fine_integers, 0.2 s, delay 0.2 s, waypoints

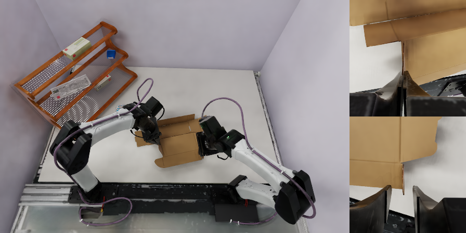R 176 -167 87, 38 22 -90, 27 -95 -12, 32. L 217 36 86, 12 -31 -94, 23 -91 33, 2. Camera -184 1 969, 52 -4 -85, 0 -100 5
17608,-16716,8694,-28812,-3672,-6147,3180,21677,3554,8568,27851,3575,1102,162

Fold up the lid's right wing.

18326,-16313,8013,-28932,-3411,-6729,3078,21665,3529,8581,27922,3545,1179,0
